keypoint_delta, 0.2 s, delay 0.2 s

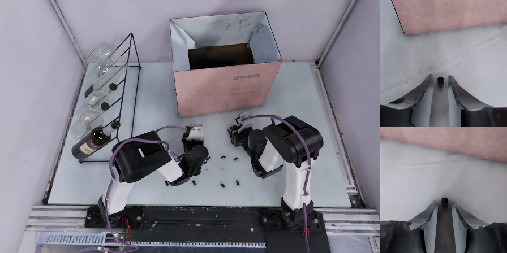R 148 936 541, -41 24 88, 91 1 42, 20. L -9 920 506, 3 18 98, 100 -1 -3, 19. Camera 954, -2 86 51, 100 3 0

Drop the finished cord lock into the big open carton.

R501494498495499498503499502 L490473495519513495511512500
